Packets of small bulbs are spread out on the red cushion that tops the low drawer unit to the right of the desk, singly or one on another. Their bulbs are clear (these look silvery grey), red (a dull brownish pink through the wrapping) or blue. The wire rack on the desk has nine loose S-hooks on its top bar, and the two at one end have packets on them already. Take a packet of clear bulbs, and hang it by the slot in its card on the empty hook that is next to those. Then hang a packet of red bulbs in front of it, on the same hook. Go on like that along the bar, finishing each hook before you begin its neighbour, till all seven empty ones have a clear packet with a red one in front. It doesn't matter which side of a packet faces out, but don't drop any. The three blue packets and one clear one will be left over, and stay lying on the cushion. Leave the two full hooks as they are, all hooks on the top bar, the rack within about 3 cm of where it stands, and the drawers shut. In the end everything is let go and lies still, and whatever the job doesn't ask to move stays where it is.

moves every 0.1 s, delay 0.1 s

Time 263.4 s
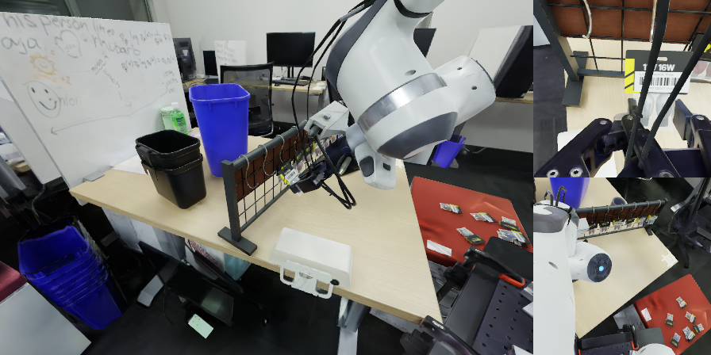C533 R517575358443573537554499584037e591454264

R493498504
R485496508
R485498509
R491503506
R497508502
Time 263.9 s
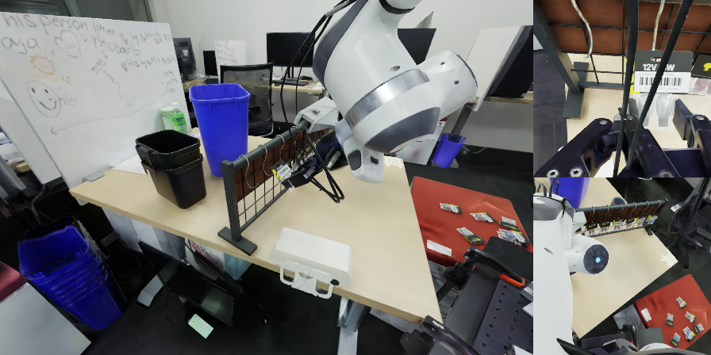C533 R513574361443573537554500584037e589455265

R497508502
R497507503
R497507503
R496507503
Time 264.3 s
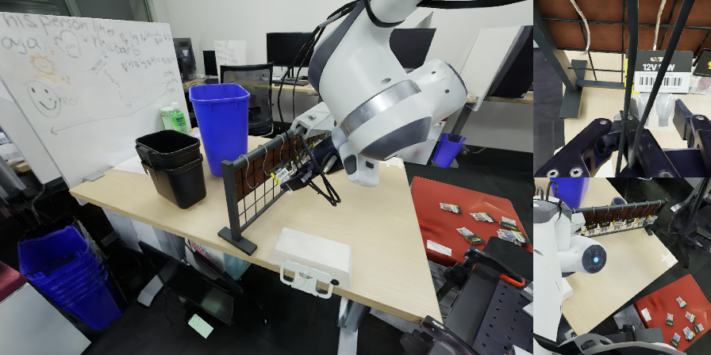C533 R512576362443573537554499584037e586457265

R496507503
R495508503501501502490
R494509504502501504490
R494510504503500505490
